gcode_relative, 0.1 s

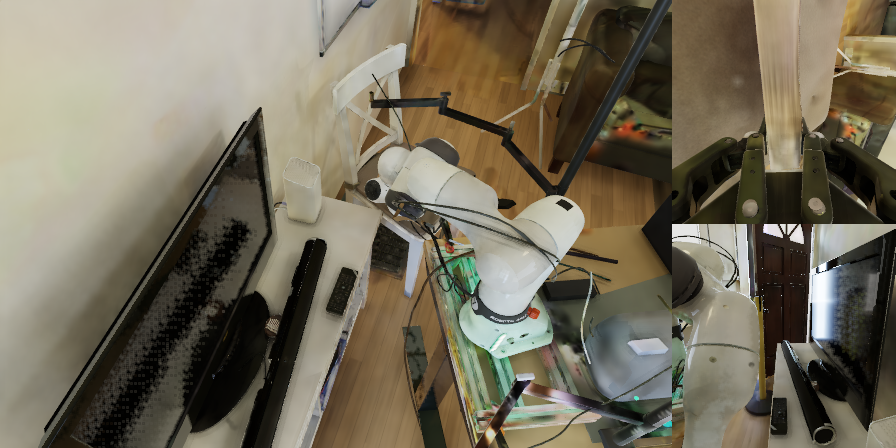R 697 14 -84, 52 -59 -62, 50 -38 78, 30. Camera -472 417 1223, 62 -5 -79, -8 -100 0

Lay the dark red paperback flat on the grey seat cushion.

G91 G1 X-1.1 Y2.0 Z-5.4 A0.6 B0.4 C0.0 S59.9
